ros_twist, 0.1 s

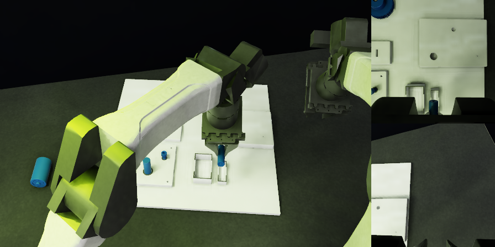R 370 -364 106, 56 -16 -81, -29 -96 -1, 30. L 327 -145 85, 33 -13 -94, -26 -96 4, 11. Camera -131 12 717, 65 -12 -75, -19 -98 0

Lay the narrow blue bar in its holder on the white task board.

right_twist: {linear: {x: 0.004, y: -0.006, z: -0.001}, angular: {x: 0.01, y: -0.02, z: -0.03}}
right_gripper: {position: 0.030}
left_twist: {linear: {x: 0.004, y: -0.008, z: -0.052}, angular: {x: 0.05, y: 0.04, z: 0.00}}
left_gripper: {position: 0.000}
